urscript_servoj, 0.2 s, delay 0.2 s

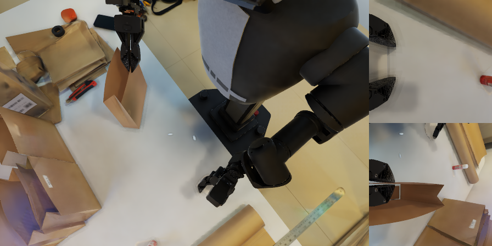R joints 53 -33 -46 -161 -27 50 49, 260 -234 264, 49 56 -67, 75 -66 0, 2. L joints 34 2 6 -134 30 61 29, 278 261 8, 51 14 -85, 26 -97 0, 56. Camera 340 194 875, -18 -26 -95, -82 58 0
servoj([0.9275, -0.5713, -0.8043, -2.8138, -0.4781, 0.8777, 0.8494]) # right
rq_move(251) # right
servoj([0.5891, 0.0359, 0.1024, -2.3340, 0.5216, 1.0579, 0.4998]) # left
rq_move(101) # left

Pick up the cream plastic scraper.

servoj([0.9540, -0.5912, -0.8194, -2.8075, -0.5122, 0.8561, 0.8170]) # right
rq_move(255) # right
servoj([0.6945, 0.0830, 0.0641, -2.3525, 0.5539, 0.9765, 0.5332]) # left
